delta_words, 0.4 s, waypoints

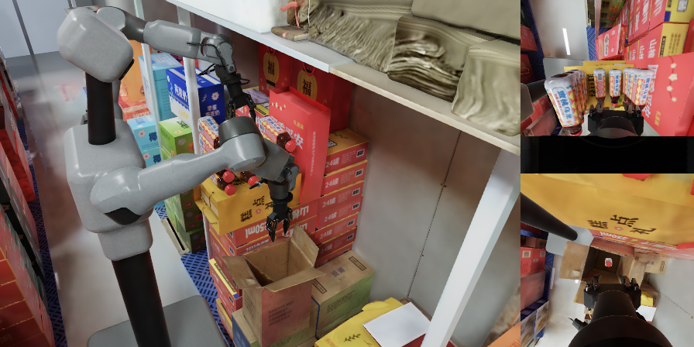R 64 951 1022, 0 100 0, 74 0 68, 62. L -52 629 1258, 27 96 -8, 85 -20 49, 63. Camera 1428, 0 55 83, 100 0 0

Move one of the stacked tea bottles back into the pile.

R right 0 tipaway 0 L left 38 up 62 near 19 tipnear 6 cw 1 tipright 8 close 1
